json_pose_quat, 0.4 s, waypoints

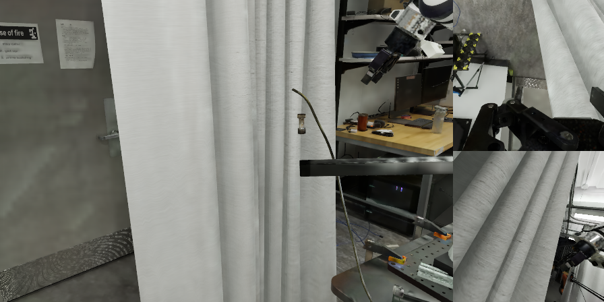R 387 -18 441, 47 22 -85, -37 93 3, 88. Camera -302 865 548, 83 -47 -30, -50 -87 0
{"arm": {"position": [0.387, -0.018, 0.441], "rotation": [0.262, -0.176, 0.947, 0.065], "gripper": 0.088}}

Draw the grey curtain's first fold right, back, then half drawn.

{"arm": {"position": [0.415, 0.023, 0.562], "rotation": [0.446, -0.331, 0.810, 0.186]}}
